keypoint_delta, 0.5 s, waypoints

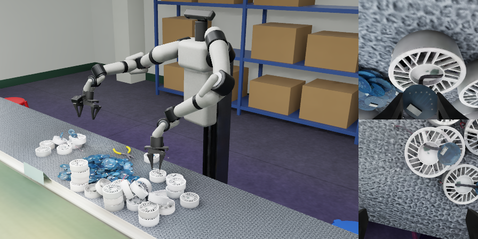R -490 667 1876, -11 97 -23, -91 -1 42, 89. L -102 766 1487, -3 95 -32, 100 1 -7, 30. Base. Camera 824, 0 34 94, 100 0 0

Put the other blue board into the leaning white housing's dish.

R501500500498501500498499500 L503504500496500501505500500 B500500500
